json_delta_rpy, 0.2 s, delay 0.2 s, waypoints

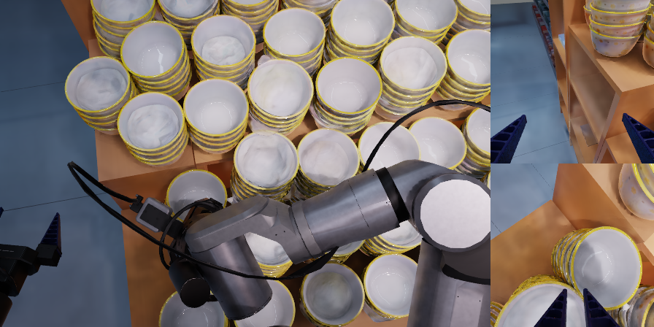R 368 30 217, 48 27 -84, 75 -62 23, 19. L 432 308 236, 91 -28 -30, -29 -96 2, 103. Camera 131 -30 1023, 38 -7 -92, -19 -98 0

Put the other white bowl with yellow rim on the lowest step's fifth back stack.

{"right": {"position": {"x": 11.1, "y": 7.2, "z": -23.3}, "rotation": {"roll": 0.1, "pitch": 0.1, "yaw": -0.1}, "grip": 0.19}}
